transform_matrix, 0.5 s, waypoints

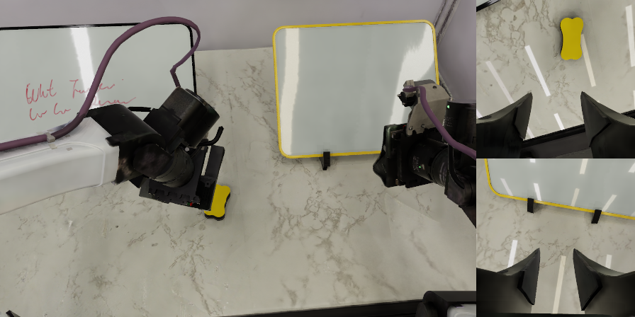R 279 -292 130, 79 15 -59, 18 -98 -1, 43. L 242 66 112, 43 -17 -89, -32 -95 3, 65. Camera -123 6 695, 60 -5 -80, -7 -100 0
right matrix: 0.583 0.179 0.792 0.279 0.100 -0.984 0.149 -0.292 0.806 -0.008 -0.592 0.130; gripper: 0.043
left matrix: 0.847 -0.316 0.427 0.242 -0.266 -0.948 -0.175 0.066 0.460 0.035 -0.887 0.112; gripper: 0.065

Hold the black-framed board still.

right matrix: 0.579 0.179 0.795 0.280 0.100 -0.984 0.149 -0.292 0.809 -0.007 -0.588 0.132; gripper: 0.044
left matrix: 0.669 -0.457 0.587 0.219 -0.342 -0.890 -0.303 0.109 0.660 0.003 -0.751 0.128
